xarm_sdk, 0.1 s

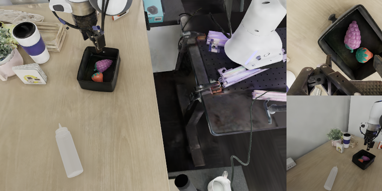R 582 -31 148, 2 -3 -100, -58 81 -4, 74. Camera 468 526 757, -6 -47 -88, -99 12 0
arm.set_servo_cartesian([582.0, -31.4, 147.8, -178.0, 0.0, -144.6])
arm.set_gripper_position(713)

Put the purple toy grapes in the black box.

arm.set_servo_cartesian([571.4, -26.3, 161.7, -179.9, -0.1, -144.6])
arm.set_gripper_position(849)
